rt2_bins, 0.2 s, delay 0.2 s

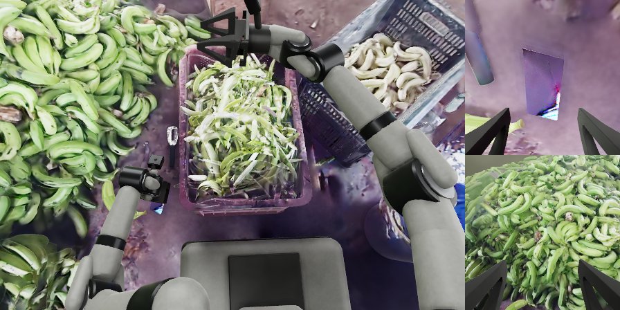R 594 151 549, 7 100 0, 97 -7 -21, 65. L 353 341 80, 3 1 -100, -18 -98 -1, 62. Camera 177 114 1032, 31 -3 -95, -2 -100 3

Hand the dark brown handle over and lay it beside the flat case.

0 111 77 93 69 119 139 69 128 128 128 128 128 128 78
